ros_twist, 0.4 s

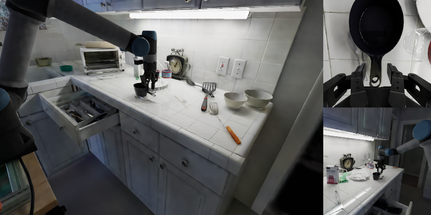R 654 -112 284, 0 0 -100, 100 8 0, 40. Camera 67 -769 620, 64 61 -47, 70 -72 2

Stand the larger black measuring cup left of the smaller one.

twist: {linear: {x: 0.000, y: 0.000, z: -0.004}, angular: {x: 0.00, y: 0.00, z: 0.00}}
gripper: {position: 0.000}
